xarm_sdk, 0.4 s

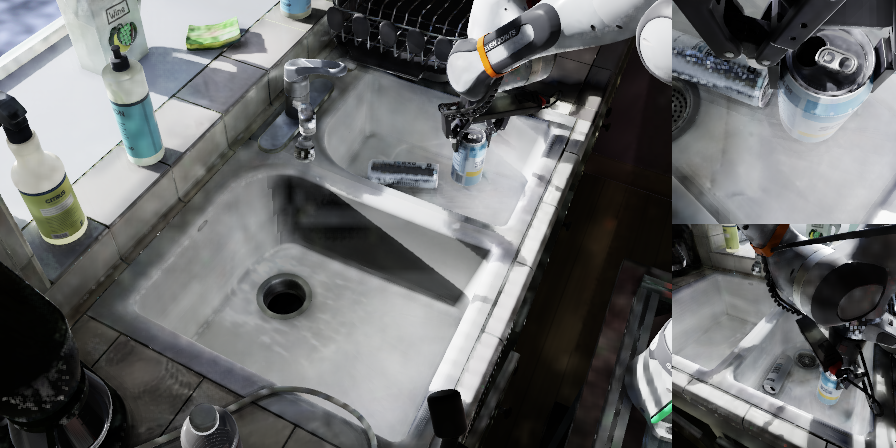R 477 -310 -50, 0 0 -100, -76 -64 0, 62. Camera 248 707 847, 31 -58 -75, -88 -47 0
arm.set_servo_cartesian([477.1, -309.8, -49.8, 179.9, 0.3, -49.9])
arm.set_gripper_position(600)

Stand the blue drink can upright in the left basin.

arm.set_servo_cartesian([479.9, -296.3, -10.3, 180.3, -0.3, -51.1])
arm.set_gripper_position(597)
